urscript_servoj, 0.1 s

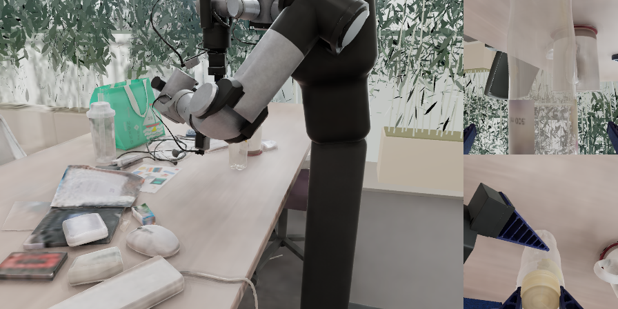R joints -89 -60 65 -113 -95 91 -31, 325 -133 234, 3 2 -100, 27 -96 -1, 29. L joints -42 24 -36 -86 93 73 -19, 279 -114 150, -30 -79 -53, 94 -34 -1, 103. Camera -87 1016 450, 29 -90 -31, -95 -31 0
servoj([-1.5477, -1.0435, 1.1410, -1.9661, -1.6541, 1.5802, -0.5430]) # right
rq_move(184) # right
servoj([-0.7290, 0.4152, -0.6211, -1.4973, 1.6282, 1.2680, -0.3308]) # left
rq_move(1) # left

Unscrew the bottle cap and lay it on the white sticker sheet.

servoj([-1.5697, -1.0050, 1.1807, -1.8885, -1.6338, 1.5599, -0.5886]) # right
rq_move(255) # right
servoj([-0.7300, 0.4662, -0.5837, -1.5280, 1.6656, 1.3048, -0.3345]) # left
